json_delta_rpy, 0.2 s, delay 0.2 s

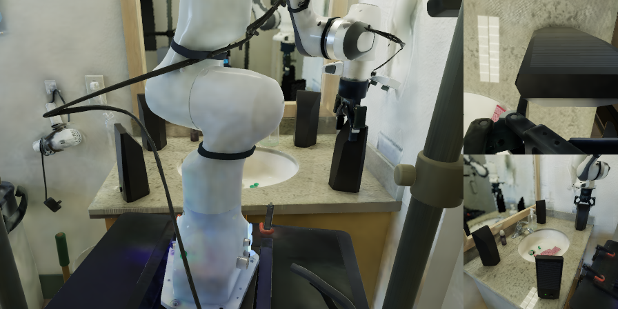R 421 -303 170, 0 2 -100, -96 -27 -1, 87. Camera -564 -122 526, 90 14 -40, 15 -99 0

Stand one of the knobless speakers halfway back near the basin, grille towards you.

{"arm": {"position": {"x": -0.1, "y": 0.1, "z": 0.4}, "grip": 0.54}}
